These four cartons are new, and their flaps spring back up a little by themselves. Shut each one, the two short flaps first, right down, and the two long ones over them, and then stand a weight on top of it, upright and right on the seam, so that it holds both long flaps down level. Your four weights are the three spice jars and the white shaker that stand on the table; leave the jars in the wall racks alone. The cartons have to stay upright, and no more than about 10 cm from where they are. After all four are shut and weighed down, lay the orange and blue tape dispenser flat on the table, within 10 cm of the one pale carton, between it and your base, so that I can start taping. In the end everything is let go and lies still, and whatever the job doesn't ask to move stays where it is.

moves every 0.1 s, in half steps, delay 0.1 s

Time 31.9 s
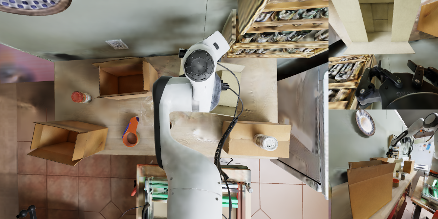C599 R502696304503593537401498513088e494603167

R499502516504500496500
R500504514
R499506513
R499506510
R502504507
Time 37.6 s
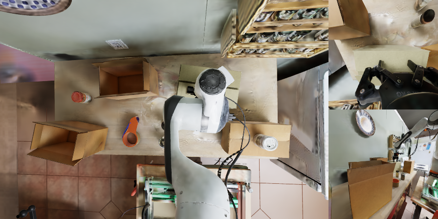C599 R505717264499600501401499512088e496599156

R373502321
R374516314
R380524317504504496500
R384532321504506496500
R385536325506506497500
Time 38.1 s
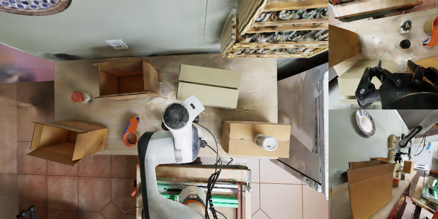C599 R481720238499600498401499511088e495596136

R395544338507506498500
R407548352507506498500
R439548391506506500500
R465546424504506499500
R489530459503506500500
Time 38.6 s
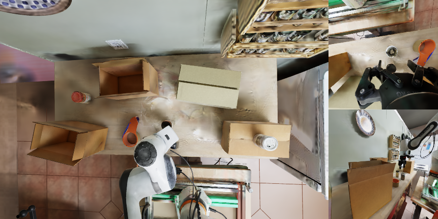C599 R461728213500600499401500511088e495597121

R500518477
R501508487
R500504489
R500502489
R500504489
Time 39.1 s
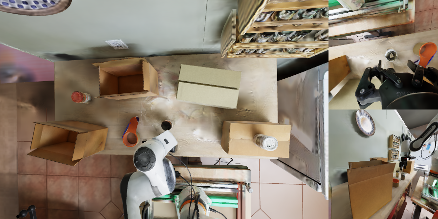C599 R460731210500600500401500512088e496597120

R500502489
R500500492
R500498494
R503496497
R503496500
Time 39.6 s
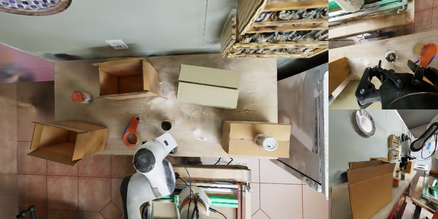C599 R460732209500600500401500514088e496598120

R503498500
hold
hold
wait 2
R500530500
R499560501
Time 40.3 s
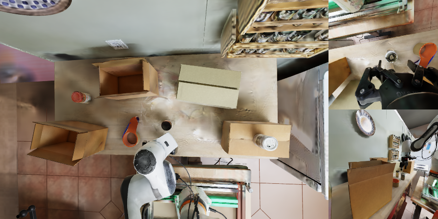C599 R460732208499600500401499514088e496598120

R496596504
R493622507
R490608507
R492588509
R493556510497498497460
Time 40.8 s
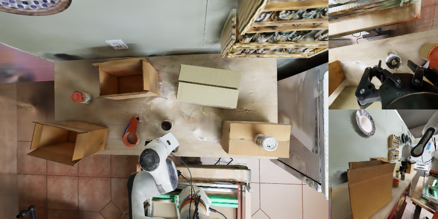C599 R460746208499600502401498514088e492596133

R493532513499500499460
R493516516499500499460
R495508514499500499460
R496504516499500499460
R496504513499500499460
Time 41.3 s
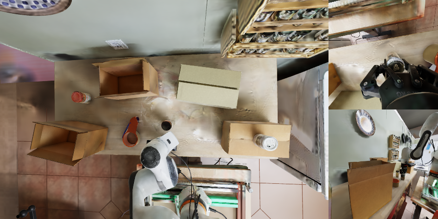C599 R460751208499600501401499514056e489597141

R496484513499502499460
R497464511499504499460
R499412507499510499460
R501362504499514499490
R510318513501520499490
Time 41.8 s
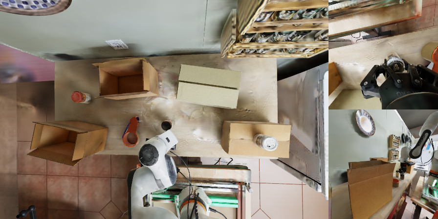C599 R459747210500600499401500516055e490597137

R517292517503522500490
R537296536504524501490
R555308553503524503490
R579344582501526501490
R595372606499528501490
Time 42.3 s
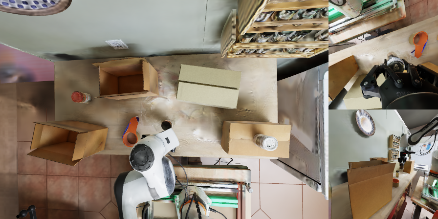C599 R464713217500600502405499530055e496599114

R607410626497528500490
R610438640494526500490
R610460648492522500490
R607470654490518502490
R609474658490520502490
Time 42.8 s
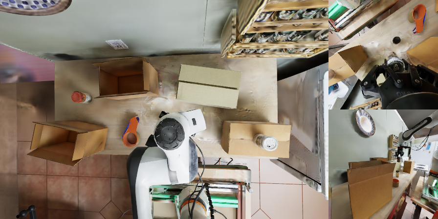C599 R485697240500600505412498548055e495598122

R609472661490522502490
R604476654492518500490
R599478648492514500490
R574490619492508500490
R552500590493502502490
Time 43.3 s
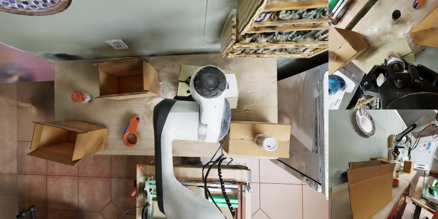C599 R506693266500600503421498561055e496597147

R525502555494498500490
R506498528496496501490
R496492513496494501490
R493488504496494501490
R493488502497494503490
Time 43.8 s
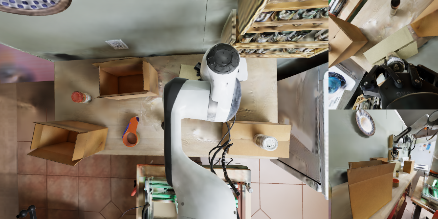C599 R511695275501600502423500563055e497600158

R493490499497494503490
R493492502
R493496502
R493500502
R493502502
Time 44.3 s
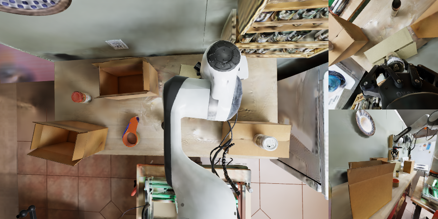C599 R511693275501600501421500561055e497600159

R494502500
R494500500
R497500500
hold
hold
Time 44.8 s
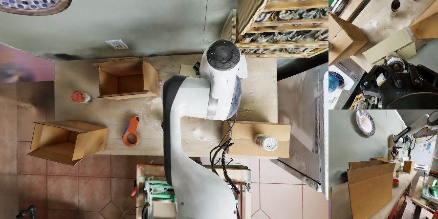C599 R510693275500600501421499561055e497600159

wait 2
R504520496
R506542491
R506562491
R503576494
R501568496
R500556497
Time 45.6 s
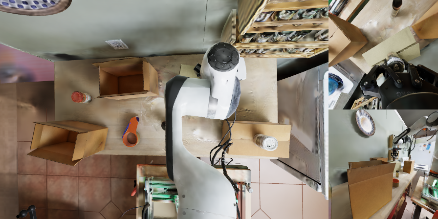C599 R511700274500600499421500561055e497601161

R500534497
R500520497
R499512496
R499510496
R499510496
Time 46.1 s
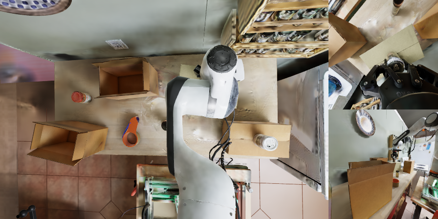C599 R511705275500600499421500561055e497601163

R499510496
R498508493
R498508490
R498508490
R498508490499500499533
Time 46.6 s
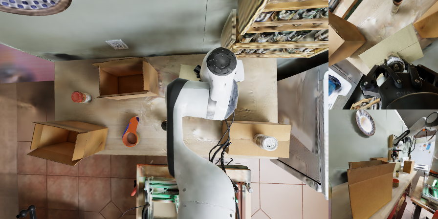C599 R511705275500600501421499561055e497601162

R500506492497500500533
R498506493497500500533
R501498499499500499525
R502462507501500499516
R503434508501500499507
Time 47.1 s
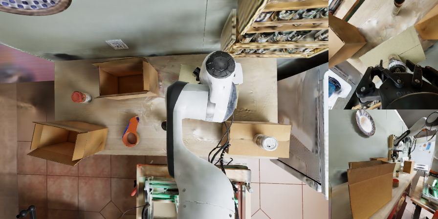C599 R510707273500600500421500561085e497601161

R486416512501494499500
R469408512500490500500
R422420517499474499500
R380436520499460499500
R346452524497448497500
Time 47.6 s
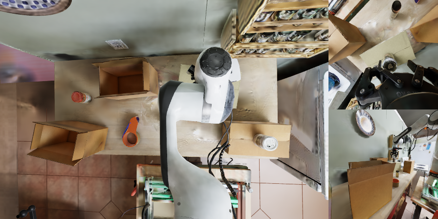C599 R504697274499600502416498555088e496600158

R331462525497442497500
R331466528497444497500
R335470535497446497500
R338472538497448497500
R339474542497448494500
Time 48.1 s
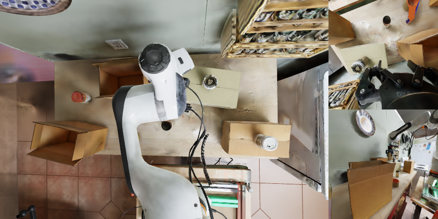C599 R470691276498600502403497522088e491600159

R352476544497452494500
R366478543497456494500
R405482541497468494500
R436484538499478496500
R472486534499488496500
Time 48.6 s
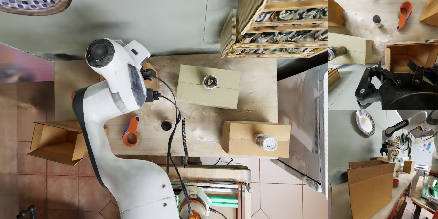C599 R442689279497600501400498494088e485603167

R495486528499494496500
R505486524499496496500
R507486521
R507486518
R507486518
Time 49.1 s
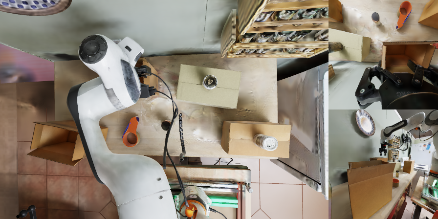C599 R439689280497600501401497490088e484605170

R506488517
R503490514
R502494510
R499496504
hold
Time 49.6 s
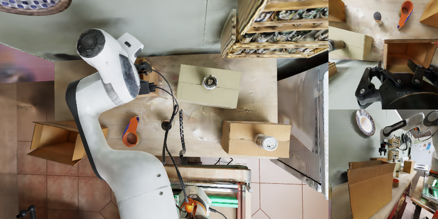C599 R440688283499600500401499490088e483606172

hold
hold
hold
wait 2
R501522499501508499500
R501544499500514500500
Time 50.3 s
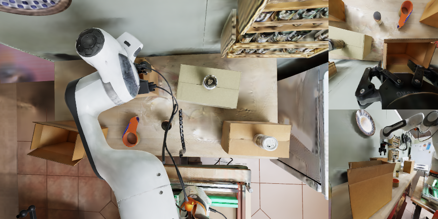C599 R440687283499600500401499490088e483606172

R500580500500514500500
R499606501501510499500
R467598499503506500500
R435578495503506500500
R418570493504504501500
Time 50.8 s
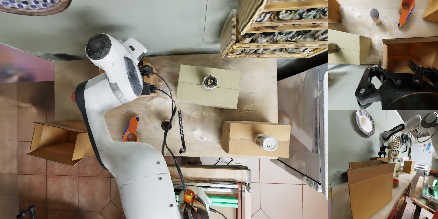C599 R438701283500600498400500494088e482608175

R415574493506504500500
R442576497506504500500
R469578501
R486514503
R492452503
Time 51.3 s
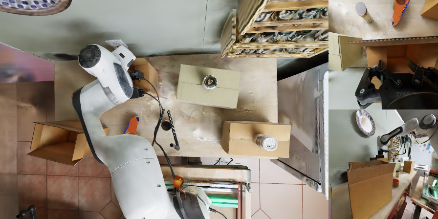C599 R427713281500600498400500495088e478612179

R479392502
R465354496
R423376487
R389412482
R365466481
